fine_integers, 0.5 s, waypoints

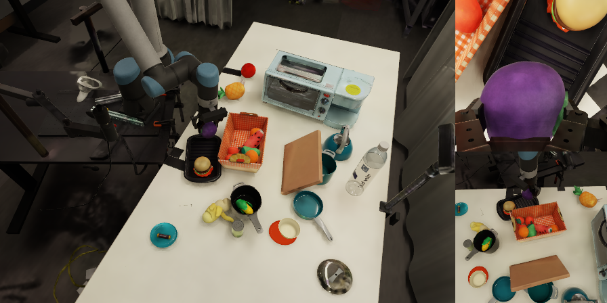R 390 -59 134, -6 -1 -100, -68 -74 4, 56. Camera 773 -769 1056, -23 55 -80, 92 38 0
39036,-5922,13431,28996,-11302,-757,5573

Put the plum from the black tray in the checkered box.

41106,-4064,16752,28612,-11592,-1147,1613
